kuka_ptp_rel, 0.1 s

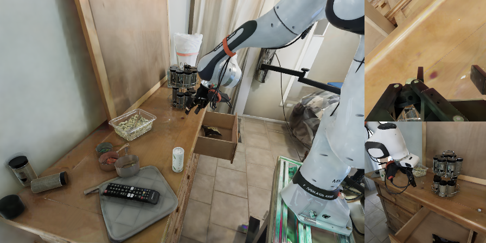R joints 3 6 -19 -136 39 156 -24, 556 -143 64, 36 14 -92, 37 89 28, 65. Camera 238 597 515, 38 -76 -54, -88 -48 5

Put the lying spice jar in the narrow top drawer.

PTP_REL {A1 0.63, A2 -0.24, A3 0.60, A4 0.09, A5 -0.73, A6 -0.06, A7 0.16}
GRIP(65.4)
